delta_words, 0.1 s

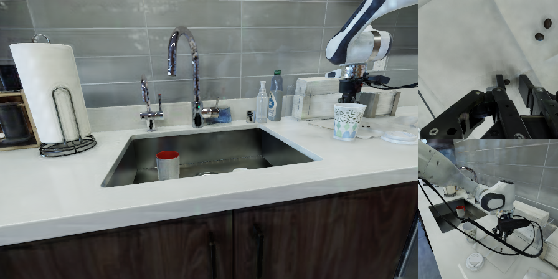R 552 213 811, 2 100 -3, -21 -3 -98, 24. Camera 231, -1 32 95, 100 4 0

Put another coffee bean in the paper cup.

R down 6 away 4 tipaway 1 ccw 1 tipleft 1
